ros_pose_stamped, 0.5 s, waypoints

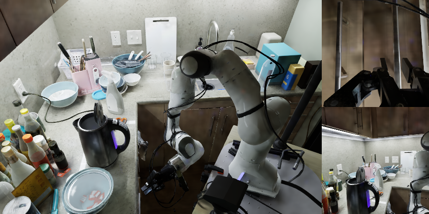R 371 271 68, 43 86 -27, 26 17 95, 29. Camera 51 690 984, 39 -68 -62, -87 -49 0
pose: {position: {x: 0.3714, y: 0.2707, z: 0.0678}, orientation: {x: 0.241, y: 0.759, z: 0.598, w: 0.092}}
gripper: {position: 0.0294}

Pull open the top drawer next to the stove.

pose: {position: {x: 0.4031, y: 0.2906, z: 0.0678}, orientation: {x: 0.224, y: 0.743, z: 0.620, w: 0.117}}
gripper: {position: 0.0298}
